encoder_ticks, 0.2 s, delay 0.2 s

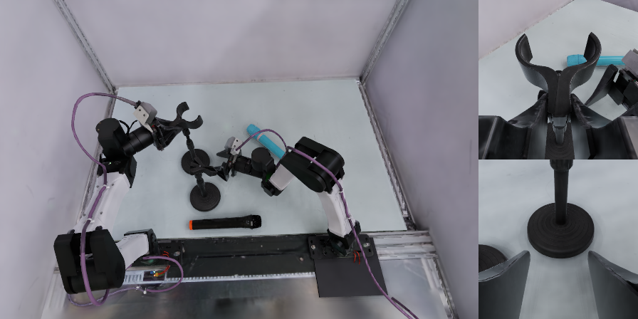R joints 46 123 44 75 -21 -1, 306 93 68, 39 92 -6, 92 -39 0, 62. L joints 5 64 39 16 54 6, 328 197 259, 64 -77 -6, -77 -64 1, 19. Camera -181 15 937, 49 -1 -87, -4 -100 -1
2568,3442,2547,2900,1804,2040,62,2105,2772,2495,2233,2668,2118,19

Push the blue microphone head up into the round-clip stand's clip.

2543,3315,2600,2492,1802,2002,62,2105,2775,2491,2231,2668,2119,0
